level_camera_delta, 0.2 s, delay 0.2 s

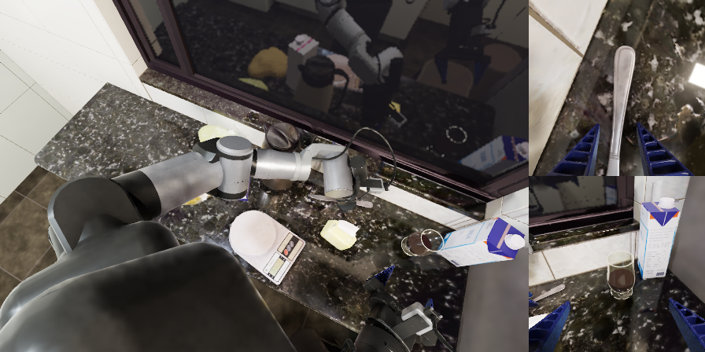R 349 657 8, 67 27 69, 71 2 -71, 103. L 288 824 276, 43 90 2, -3 3 -100, 40. Camera 837, 0 91 41, 100 0 0

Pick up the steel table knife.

L502500500500500500501
